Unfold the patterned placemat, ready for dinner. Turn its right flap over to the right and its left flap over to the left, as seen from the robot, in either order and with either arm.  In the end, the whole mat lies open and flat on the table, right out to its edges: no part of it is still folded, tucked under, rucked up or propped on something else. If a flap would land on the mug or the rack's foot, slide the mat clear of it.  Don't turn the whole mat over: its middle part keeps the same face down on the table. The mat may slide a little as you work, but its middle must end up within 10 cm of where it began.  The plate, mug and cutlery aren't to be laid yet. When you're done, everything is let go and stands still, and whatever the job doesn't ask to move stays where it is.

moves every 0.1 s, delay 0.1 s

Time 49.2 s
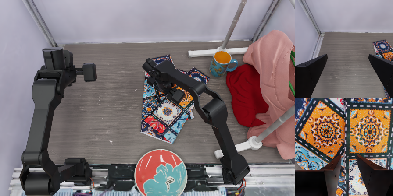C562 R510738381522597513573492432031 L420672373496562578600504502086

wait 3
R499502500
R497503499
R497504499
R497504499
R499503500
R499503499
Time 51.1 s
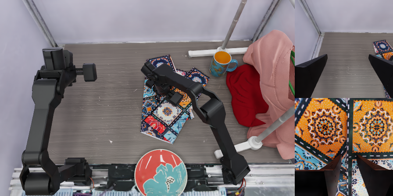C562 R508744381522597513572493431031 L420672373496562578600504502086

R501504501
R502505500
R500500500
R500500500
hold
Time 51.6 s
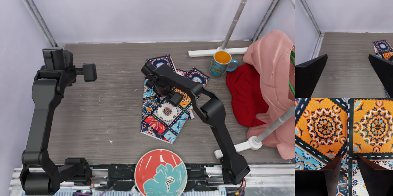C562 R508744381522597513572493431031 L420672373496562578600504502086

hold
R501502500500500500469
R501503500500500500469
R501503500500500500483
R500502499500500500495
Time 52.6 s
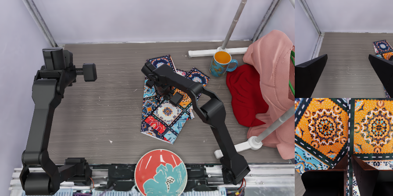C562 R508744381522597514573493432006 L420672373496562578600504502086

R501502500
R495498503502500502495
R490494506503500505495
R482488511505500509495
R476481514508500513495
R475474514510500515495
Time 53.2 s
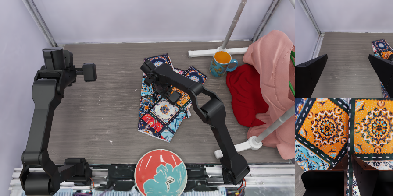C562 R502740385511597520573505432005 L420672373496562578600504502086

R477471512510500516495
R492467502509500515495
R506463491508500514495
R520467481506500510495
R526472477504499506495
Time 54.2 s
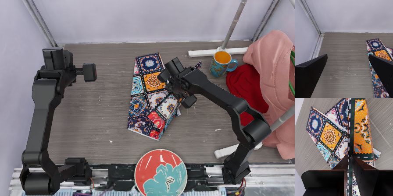C562 R516717370485592536567536435005 L420672373496562578600504502086

R533513473
R530523478
R528529482
R520531488
R514529491
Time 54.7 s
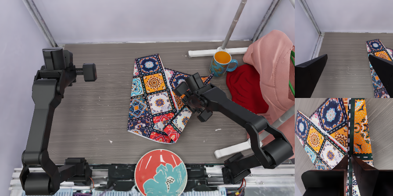C562 R530728360485592536567536436005 L420672373496562578600504502086

R507522495
R504517498
R501508500
R501503500
hold
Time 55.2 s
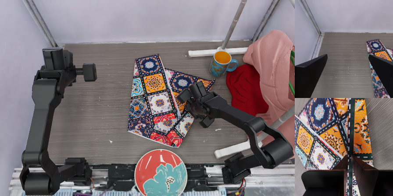C562 R532735359484592536567537436005 L420672373496562578600504502086

hold
hold
hold
R500500500500500500521 L511504510497500497494
R500499500500500500521 L522507520494500494494
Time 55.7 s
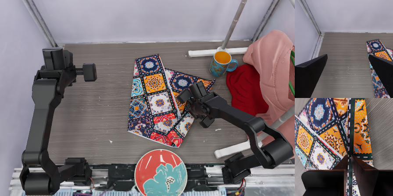C562 R532735359484592536567537436007 L421672374497563578600503502081

R512496493500496496533 L538514530491499492489
R524493485500493493513 L547518535490498491492
R530490482500490490517 L554523534489498492487
R529488482500490490507 L555525530489498493495
R521473487500487487506 L556528524490498495486
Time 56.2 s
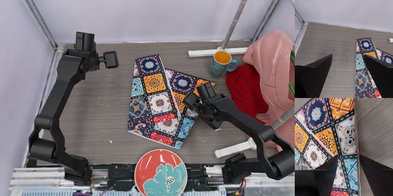C562 R543731353490593535579529445050 L445682390504576565599491505055

R515459491500485485500 L557530520490498495500
R511451494501484484500 L557532515490497496487
R511451494501484484500 L557533511491497497500
R508461495501487487500 L556535505492497499488
R506471497501490490500 L556537502493497499500
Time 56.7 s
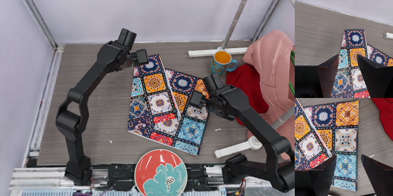C562 R549710349505593535595507469050 L474698397505585552598487511039

R503486498500495495500 L555538497493497500494
R501495499 L554539494493497500500
L552540489494497501500
L551542486495497501500
L549543482496497502500
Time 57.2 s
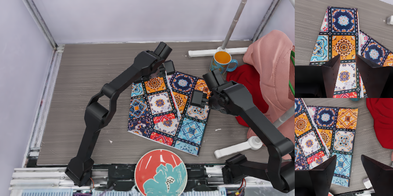C562 R550706349507593536596503473050 L500719393501590543598490518031

L547544479496497502500
L538537480496498502500
L530530482497498501500
L519520488
L513513492
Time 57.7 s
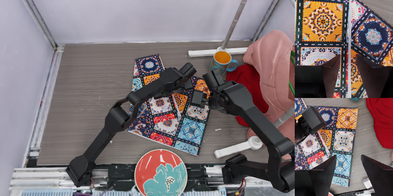C562 R550706349507593536596503473050 L518737384497593538597494522031

L506506496
L502501499
hold
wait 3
L499500501500500501500
L498502502
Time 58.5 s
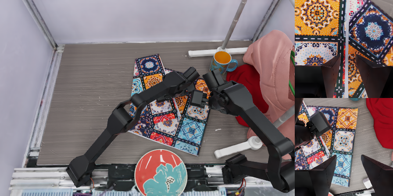C562 R550706349507593536596503473050 L519738383497592538597494522031

L498502503
L496504503499500501500
L496503502
L498502502
L499503502
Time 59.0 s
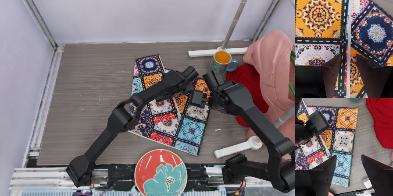C562 R550706349507593536596503473050 L518739384496593537597495523031

L498504503500500501500
L497504502
L499503502
L500505501
L500504502
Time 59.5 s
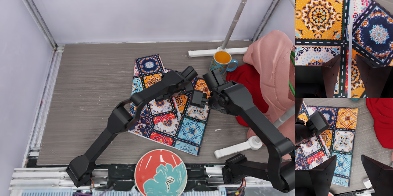C562 R550706349507593536596503473050 L517741385495593537597496523031

L500504502
L500504502
L500504501
L499504501
L499505502
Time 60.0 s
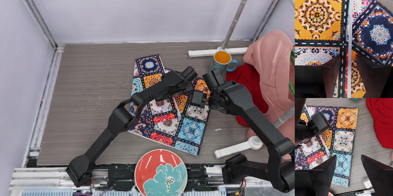C562 R550706349507593536596503473050 L518742386495593538597496522031

L500500500
L500500500
L500503499
hold
L499504500500500500469
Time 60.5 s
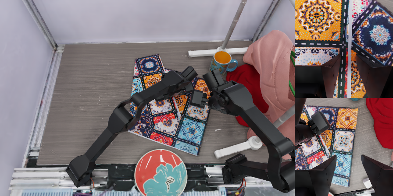C562 R550706349507593536596503473050 L518742386495592538597496522031

L499505500500500500469
L499504500500500500483
L500503499499500500495
L500503499499500501495
L500503500499500500495
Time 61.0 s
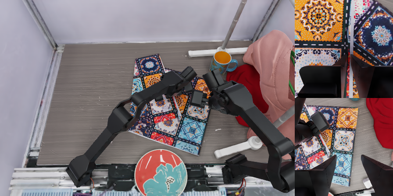C562 R550706349507593536596503473050 L517742387495592538597496523006

L500503499
L500503499
L500503499
hold
L500497499500500497495
L499491500500500494495
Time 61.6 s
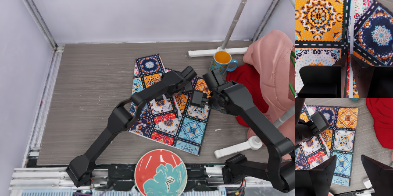C562 R550706349507593536596503473050 L517742386496592538597495523006

L498482499499501489495
L496473500499501486496
L490464501499500484496
L486456501499500482496
L478453501499500485496
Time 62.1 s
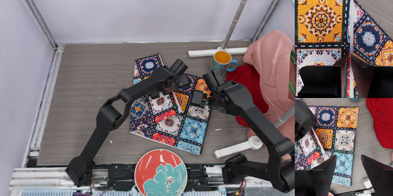C562 R550706349507593536596503473050 L514727386519591536593472523006

L472453502499500489496
L465457502500500494496
L462460502500501497496
L456466503
L453470502500501499496
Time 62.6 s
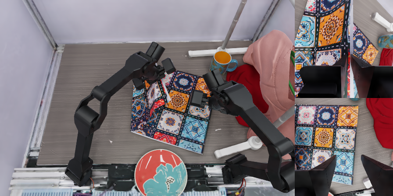C562 R550706349507593536596503473050 L496706388529589535589461524005

L449477503
L447482503
L446491504
L446497504
L446506504
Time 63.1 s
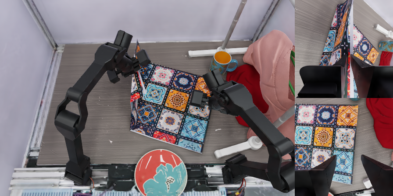C562 R550706349507593536596503473050 L470698390531588535589460523005

L445512504
L448519503
L450523503
L455531503
L458535504
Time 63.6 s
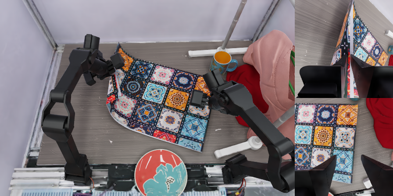C562 R550706349507593536596503473050 L444708392531588535588459524005

L464540503
L467545502
L477543502
L483538502
L491529500
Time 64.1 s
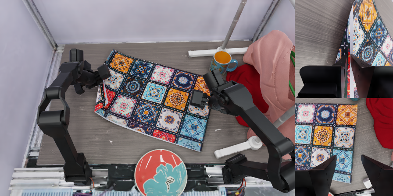C562 R550706349507593536596503473050 L430728392532588535588459523005

L495522500
L497511500
L499504500
hold
hold
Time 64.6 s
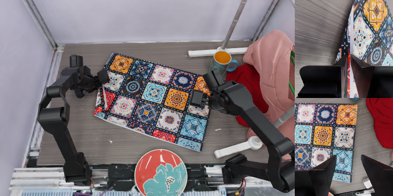C562 R550706349507593536596503473050 L428734392532588535588459523005

L499499500500501500522
L499499500500501500522
L487496501500500503532
L473494502500500507512
L466490502500500509517
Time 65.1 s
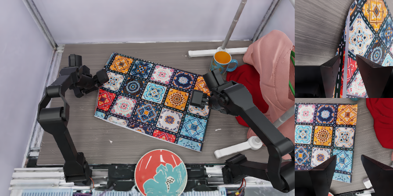C562 R550706349507593536596503473050 L424733393529589534590462523043

L467489502501500509508
L474474501501500512506
L480459501501500515500
L485449501501500517500
L486450501501499517500
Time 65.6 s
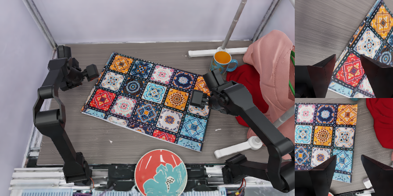C562 R550706349507593536596503473050 L412719394509593535596482523050

L489460500500499514500
L492470500500500510500
L496486500500501505500
L498496500
hold
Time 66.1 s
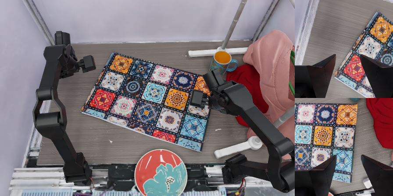C562 R550706349507593536596503473050 L409706394495593536597497522050

hold
hold
hold
hold
hold
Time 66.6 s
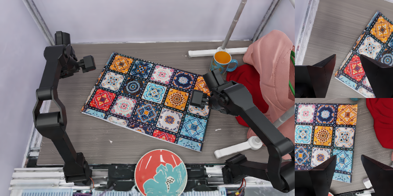C562 R550706349507593536596503473050 L409706394495593536597497522050

hold
hold
hold
hold
hold
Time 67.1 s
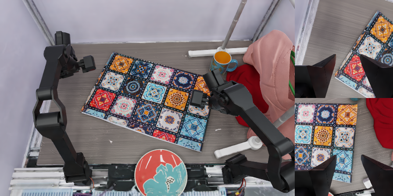C562 R550706349507593536596503473050 L409706394495593536597497522050

hold
hold
hold
hold
hold
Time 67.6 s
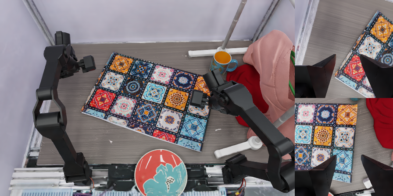C562 R550706349507593536596503473050 L409706394495593536597497522050

done
